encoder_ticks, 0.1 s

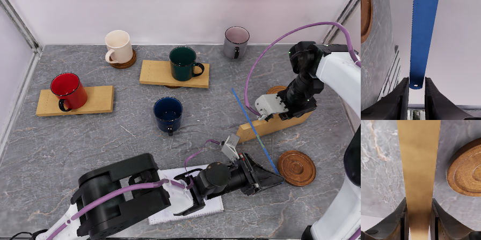R joints -1 112 89 -66 1 -109, 382 -344 84, 0 -2 -100, 95 33 -1, 16. L joints -67 134 63 66 4 -87, 182 -250 88, 34 -94 -6, -2 -7 100, 13. Camera 1 -5 718, 49 0 -87, 0 -100 -1
2039,3319,3058,1292,2062,803,16,1286,3578,2769,2801,2090,1056,13

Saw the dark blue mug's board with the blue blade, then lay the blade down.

2039,3321,3034,1313,2073,814,0,1321,3553,2758,2815,2141,1030,0
